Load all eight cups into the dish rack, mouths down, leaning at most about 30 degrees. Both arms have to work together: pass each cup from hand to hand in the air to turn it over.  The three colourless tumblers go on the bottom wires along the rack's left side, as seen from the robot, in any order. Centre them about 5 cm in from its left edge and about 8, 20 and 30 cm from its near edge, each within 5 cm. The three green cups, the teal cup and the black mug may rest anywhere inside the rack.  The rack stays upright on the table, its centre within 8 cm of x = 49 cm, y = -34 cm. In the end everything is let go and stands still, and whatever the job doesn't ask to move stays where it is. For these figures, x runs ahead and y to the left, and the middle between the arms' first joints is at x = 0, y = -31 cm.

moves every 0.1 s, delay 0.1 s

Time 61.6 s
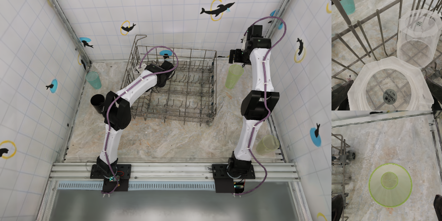C561 R594686421506587549599501486096 L458702405445565552569502572071

R502522493491500501500 L478484492500497507490
R502517494493500501500 L479484492499497508490
R502510496496500501500 L480484492500498507490
R502501498 L480483492499498507490
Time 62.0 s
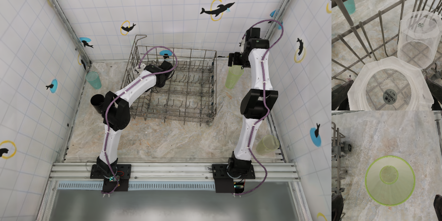C561 R594692420505590542599501487096 L458701405445565552569501572071

R501496500 L480483492499497507490
R499496500 L480484492499497507490
R498496500 L482484493500498507490
R498496500 L486485493500498506490
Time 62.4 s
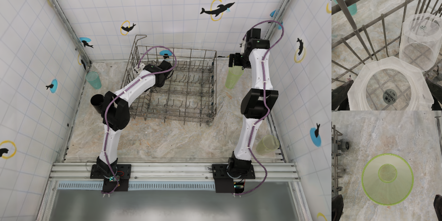C561 R595693419505591542599501486096 L456701405444565551569502573071

R499496500 L490490493499499505490
R499497500 L495497495498500504490
R499497500 L498502497
R499497500 L500503499
